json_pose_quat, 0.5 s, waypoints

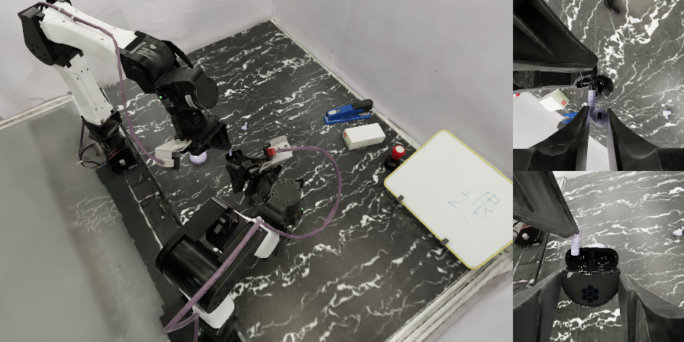R 234 -50 168, 3 100 4, 97 -2 -25, 50. L 210 -11 201, 17 -42 -89, -40 80 -45, 14. Camera 13 -445 831, 30 45 -84, 83 -56 0
{"right": {"position": [0.234, -0.050, 0.168], "rotation": [0.565, -0.555, -0.416, -0.448], "gripper": 0.050}, "left": {"position": [0.210, -0.011, 0.201], "rotation": [0.038, -0.221, 0.947, -0.229], "gripper": 0.014}}

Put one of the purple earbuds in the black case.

{"right": {"position": [0.234, -0.050, 0.166], "rotation": [0.565, -0.559, -0.412, -0.444], "gripper": 0.007}, "left": {"position": [0.213, -0.015, 0.201], "rotation": [0.050, -0.218, 0.945, -0.239], "gripper": 0.000}}
